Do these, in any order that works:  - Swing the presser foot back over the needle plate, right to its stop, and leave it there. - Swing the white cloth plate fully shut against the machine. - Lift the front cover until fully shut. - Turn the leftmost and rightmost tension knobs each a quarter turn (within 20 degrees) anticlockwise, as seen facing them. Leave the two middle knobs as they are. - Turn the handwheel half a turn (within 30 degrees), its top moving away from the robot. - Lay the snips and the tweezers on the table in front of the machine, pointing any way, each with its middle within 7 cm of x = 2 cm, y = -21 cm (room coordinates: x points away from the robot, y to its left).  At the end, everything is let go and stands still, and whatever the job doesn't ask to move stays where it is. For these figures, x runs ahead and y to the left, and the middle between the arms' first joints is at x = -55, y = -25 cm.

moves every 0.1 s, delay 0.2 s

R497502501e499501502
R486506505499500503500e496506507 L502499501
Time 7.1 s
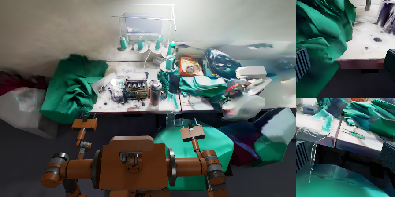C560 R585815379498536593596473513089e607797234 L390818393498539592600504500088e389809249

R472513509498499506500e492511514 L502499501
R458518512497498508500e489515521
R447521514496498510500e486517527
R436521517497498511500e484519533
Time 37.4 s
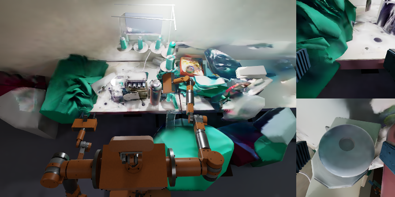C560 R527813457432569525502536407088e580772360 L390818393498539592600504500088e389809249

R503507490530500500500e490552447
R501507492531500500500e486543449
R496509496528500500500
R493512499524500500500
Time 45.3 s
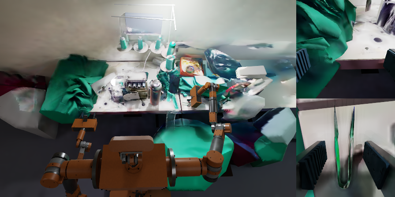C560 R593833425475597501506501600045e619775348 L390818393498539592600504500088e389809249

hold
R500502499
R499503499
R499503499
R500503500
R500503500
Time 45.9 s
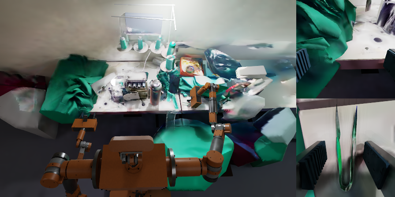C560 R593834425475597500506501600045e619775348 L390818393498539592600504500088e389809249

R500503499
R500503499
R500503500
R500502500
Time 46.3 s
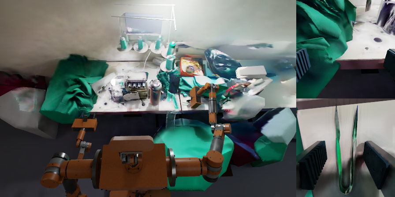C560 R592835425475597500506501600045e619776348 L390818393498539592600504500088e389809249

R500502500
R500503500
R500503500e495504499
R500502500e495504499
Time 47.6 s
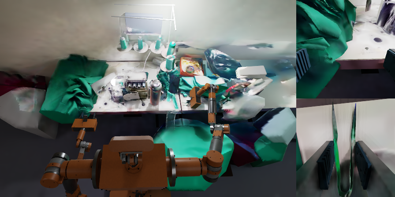C560 R592836425474597501506501600024e617777347 L390818393498539592600504500088e389809249

R500499500500500500488
R500496500
R500494499
R495488497502500500490
R490483496503500500490
R472486493509499500490
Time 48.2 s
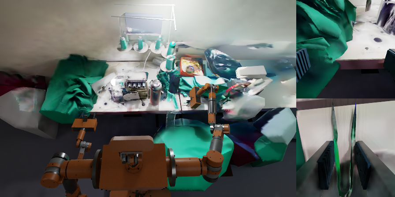C560 R592834425475597501506501600024e617777347 L390818393498539592600504500088e389809249

R456491490514499499490
R451496486515498499490
R450496486515498499490
R447498487520497499490
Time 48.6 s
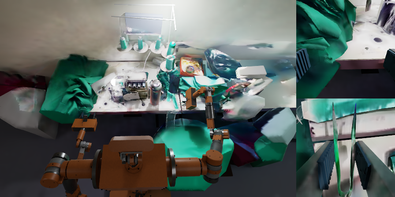C560 R579829421475596515505486599024e617785339 L390818393498539592600504500088e389809249

R444500488525497499490
R444504485525497499490
R443505485525496499490
R445504487520497500490
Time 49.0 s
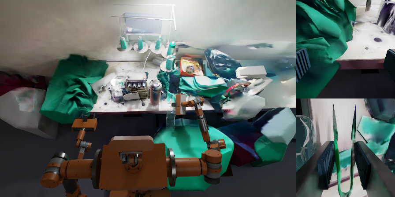C560 R557827418475586545502454589024e612797324 L390818393498539592600504500088e389809249

R446504488514498500490
R448502494507499500490
R450502497
R450499499e468502514
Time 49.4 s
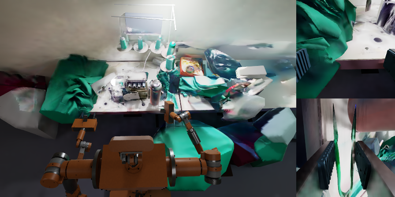C560 R535829413474571565499432573024e603806310 L390818393498539592600504500088e389809249

R450499499e468500515
R451498501
R451498501
R459498501492508504490
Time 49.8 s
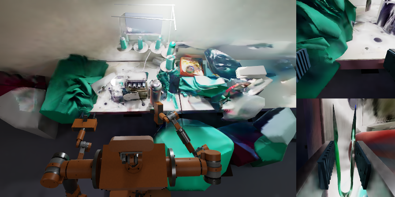C560 R515829412474571566499432573024e588807314 L390818393498539592600504500088e389809249

R466498502485517508490
R468495505482521510490
R469495504480522510490
R470494505480522510490
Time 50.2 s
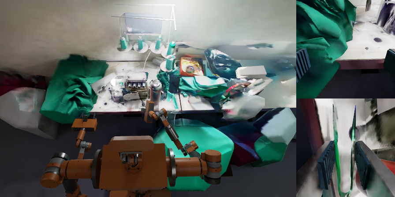C560 R499830412480579558516444581024e567804320 L390818393498539592600504500088e389809249

R471495505480522510490e455467529
R475499507480522510490
R479501509479522509490
R484506508481520508490
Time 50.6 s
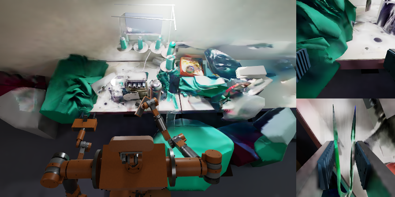C560 R490829414485590540546471584024e548794329 L390818393498539592600504500088e389809249

R488509508485517507490
R495510505492509504490
R499509502498502501490
R500507501
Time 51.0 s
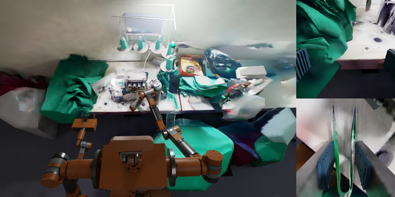C560 R483833417483597518572500569024e538781340 L390818393498539592600504500088e389809249

R500504500
R500501500500500500515
R500500500500500500515
R500500500500500500509
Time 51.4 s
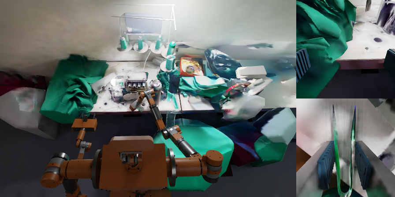C560 R482835418483597518573500568026e538780340 L390818393498539592600504500088e389809249

hold
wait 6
R500495500 L503499500498504502500
R500491499 L507497501495507504500
R501481492 L513493501490515510500
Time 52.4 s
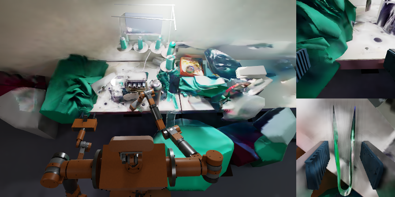C560 R482835418483597518573500568038e538781340 L390819393499540592600504499088e386809251

R501473484 L521490502487522514500
R507470469 L523487504485526516500
R513470455501501501500 L524487504483528517500
R528475460506505505517 L523488508484528518500
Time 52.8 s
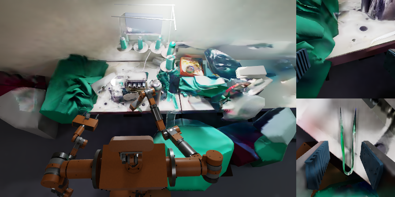C560 R483827415483597517573501568038e537781339 L396818393511554584597514479088e367807261

R541479469511509508517e529539463 L522490512484528517500
R551482472511511508524e536537463 L522495516484528517494
R554481474511510507515 L522497519484527517494
R552482476511509507521 L524502522484527517490
